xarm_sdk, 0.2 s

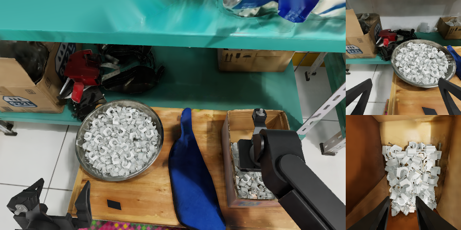R 541 -181 85, 10 6 -99, 4 -100 -5, 38. L 437 238 165, 93 2 -38, 2 -100 -1, 99. Camera 340 -21 711, 46 6 -89, 8 -100 -3
right.set_servo_cartesian([540.9, -180.5, 85.4, -177.0, -5.8, 1.7])
right.set_gripper_position(327)
left.set_servo_cartesian([437.1, 237.7, 165.5, -178.2, -67.9, -0.5])
left.set_gripper_position(846)

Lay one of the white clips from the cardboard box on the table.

right.set_servo_cartesian([543.9, -181.7, 85.6, -177.3, -6.3, 1.3])
right.set_gripper_position(323)
left.set_servo_cartesian([437.1, 237.6, 165.5, -178.2, -67.9, -0.6])
left.set_gripper_position(845)
